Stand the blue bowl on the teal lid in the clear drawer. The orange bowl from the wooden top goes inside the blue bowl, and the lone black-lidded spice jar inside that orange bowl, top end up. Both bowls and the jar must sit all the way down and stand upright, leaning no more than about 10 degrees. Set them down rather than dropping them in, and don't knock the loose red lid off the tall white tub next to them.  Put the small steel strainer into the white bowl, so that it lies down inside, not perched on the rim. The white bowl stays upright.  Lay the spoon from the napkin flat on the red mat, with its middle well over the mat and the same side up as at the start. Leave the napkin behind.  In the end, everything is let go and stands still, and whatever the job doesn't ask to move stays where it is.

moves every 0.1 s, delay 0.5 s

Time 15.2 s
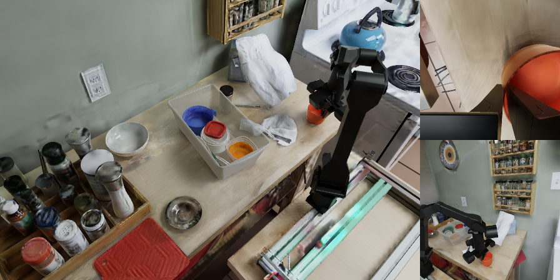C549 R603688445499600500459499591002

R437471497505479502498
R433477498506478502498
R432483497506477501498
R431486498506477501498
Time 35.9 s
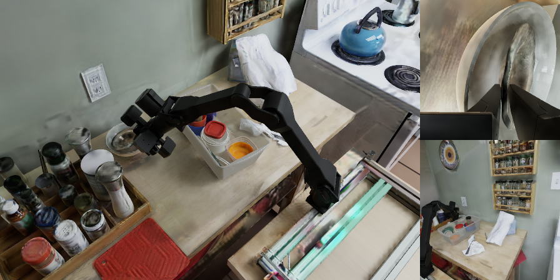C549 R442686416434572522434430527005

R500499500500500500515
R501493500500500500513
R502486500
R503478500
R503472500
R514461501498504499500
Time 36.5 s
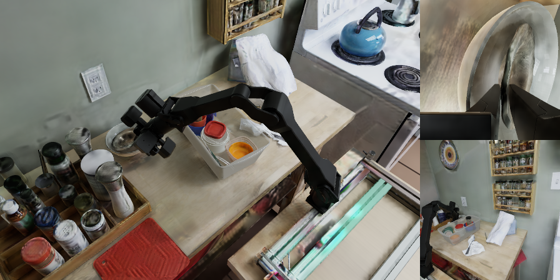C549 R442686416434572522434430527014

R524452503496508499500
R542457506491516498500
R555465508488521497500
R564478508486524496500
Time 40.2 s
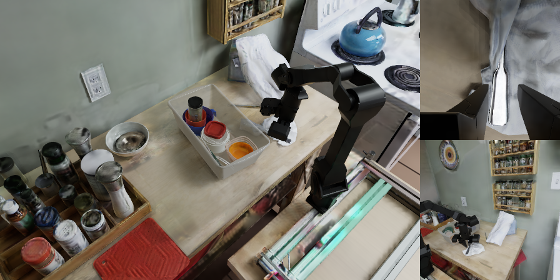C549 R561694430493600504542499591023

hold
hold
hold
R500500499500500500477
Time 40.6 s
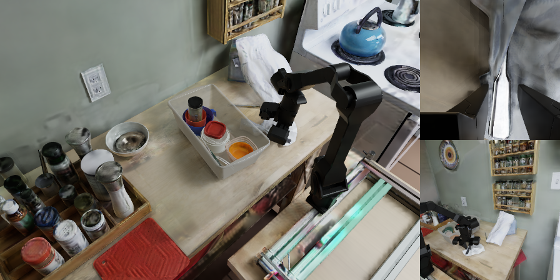C549 R561697430493600504543499590023

R500500499500499500477
R500500499499499500487
R500500500500500500488
R500500501500500500488
R500500500500500500488
R507494499
R514489497
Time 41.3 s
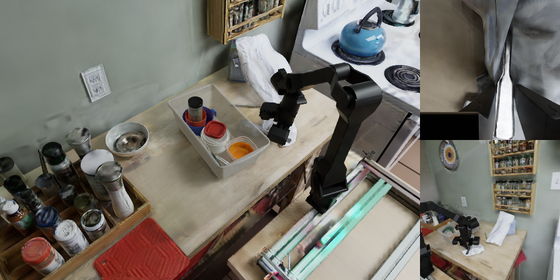C549 R561698429493600504543500591012

R523484500
R528481505
R529476505
R527472500
R515482499
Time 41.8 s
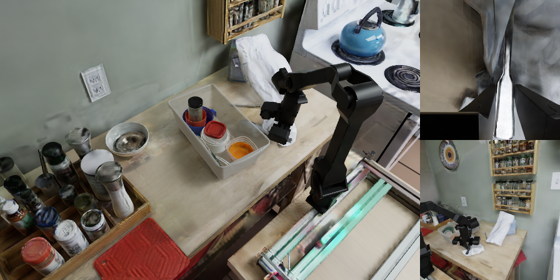C549 R563696429493600504543500590012

R505494500
hold
hold
hold
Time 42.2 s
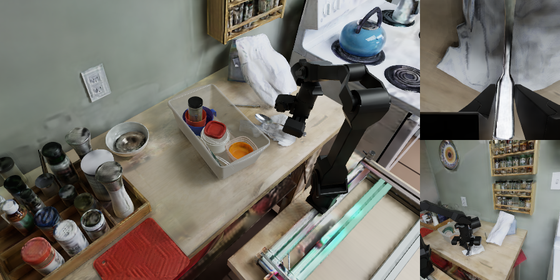C549 R574688430493600503543500590012

R497486498
R494471495500499500490
R480460480501495501490
R467457466500493502490
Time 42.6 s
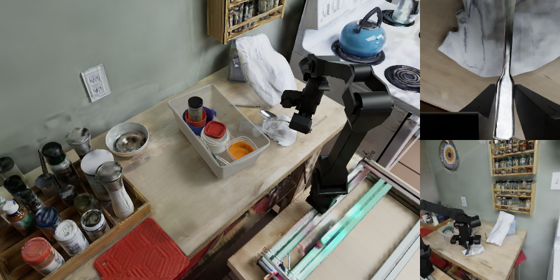C549 R576685430492600503542500591012

R457464456500491503490
R453473453500490504490
R450482450499489504490
R450485448499489504490
R449488448500490504490
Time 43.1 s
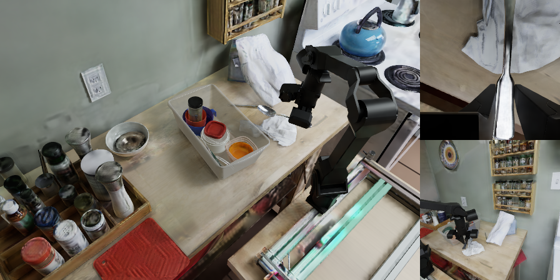C549 R571673425492600503538500592012

R448490448500490504490
R448492448500489504490
R449493449500489504490
R449496448500489504490
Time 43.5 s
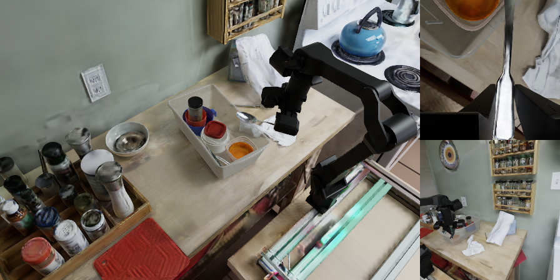C549 R552663406487599502525501597012

R448497448500490504490
R448498448500489504490
R448500449500489503490
R448503450500489502490
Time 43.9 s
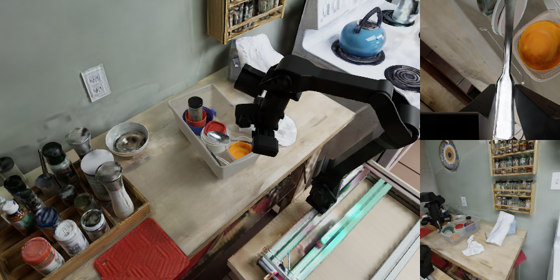C549 R531659385482598500510502599012

R448505450500490502490
R449510450501490501490
R450513451501490501490
R451520453501490499490
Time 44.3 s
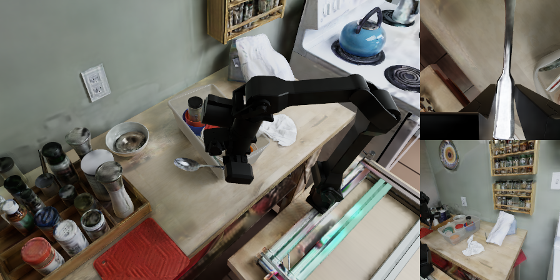C549 R510659365477597498495501600012

R452527455502490498490
R459541462503492494490
R466551468503493492490
R480555481503496491490
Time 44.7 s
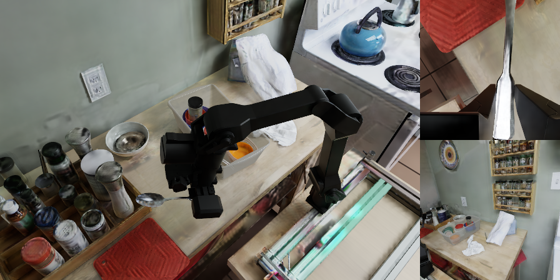C549 R489663345477597495480500598012

R489555491503498492490
R496539498502499495490
R498524500
R499508500
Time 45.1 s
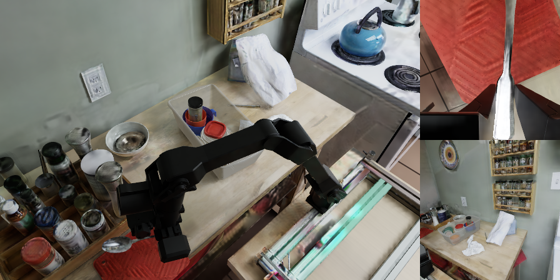C549 R471677328483598495468499595012

R500502500
hold
hold
R500500500500500500522
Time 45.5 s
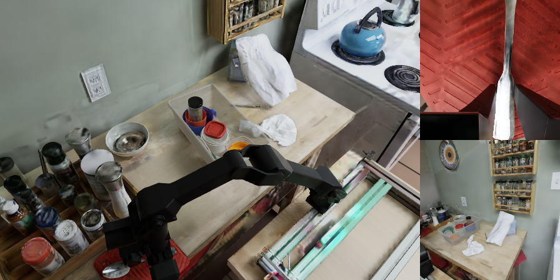C549 R468697325493600498465499594012

R500501500500500500522
R501492500500500500520
R501484501
R502472501
R504466502
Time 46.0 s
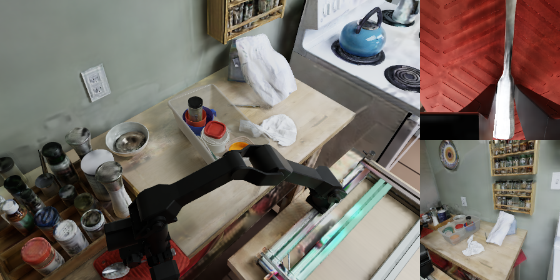C549 R467697325492600498465499594013

R510457503500500502500
R514448505
R513453505499500502500
R511462504
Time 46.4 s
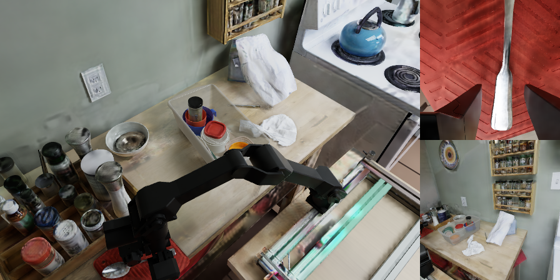C549 R468694325492600498465499594033

R506481502
R501492501
hold
hold
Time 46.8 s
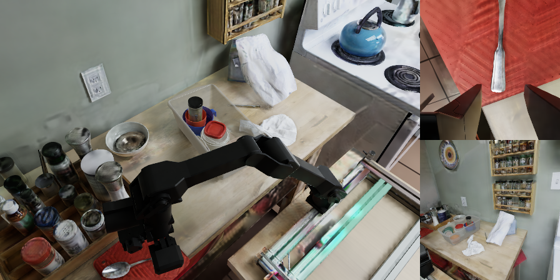C549 R471676326491600498465499594033

hold
hold
hold
hold
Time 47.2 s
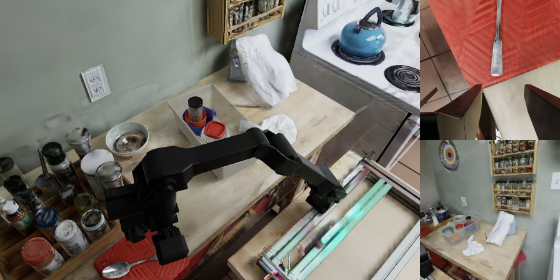C549 R473669327490599497465499594033

hold
hold
hold
hold
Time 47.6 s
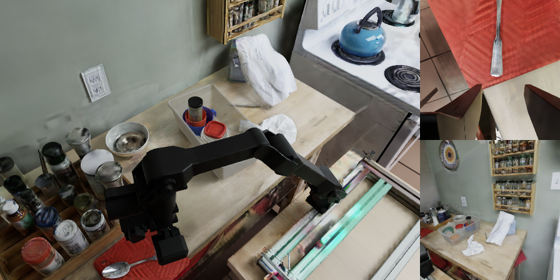C549 R473669327490599497465499594033

hold
hold
hold
hold
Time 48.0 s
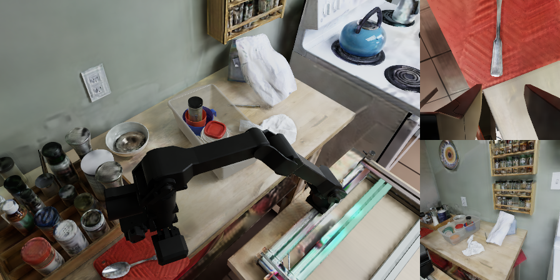C549 R473669327490599497465499594033

hold
hold
hold
hold
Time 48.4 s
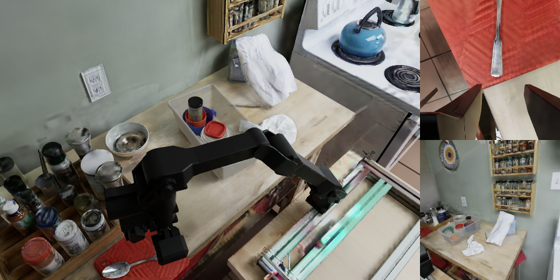C549 R473669327490599497465499594033

done
